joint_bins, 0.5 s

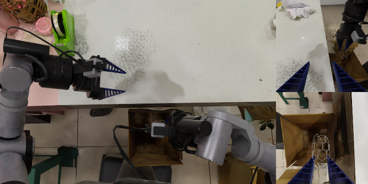R joints -35 -54 40 -140 -61 89 -109, 227 -97 16, 2 36 -93, 99 8 6, 30. L joints -25 37 5 -112 96 87 139, 344 69 171, 7 -91 -42, -100 -7 0, 57. Camera 213 12 804, 16 1 -99, 11 -99 1

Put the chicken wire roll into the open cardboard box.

125 150 186 131 188 147 151 58 128 128 128 128 128 128 128 143
